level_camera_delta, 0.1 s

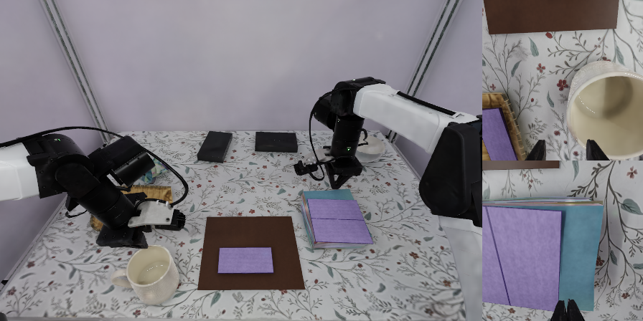R 239 469 457, 2 99 -12, 0 12 99, 0. L -209 457 298, 18 98 13, -1 13 -99, 30. Camera 578, -1 64 77, 100 1 0

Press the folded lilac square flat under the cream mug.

R496486521512500502500 L500500500500500500501
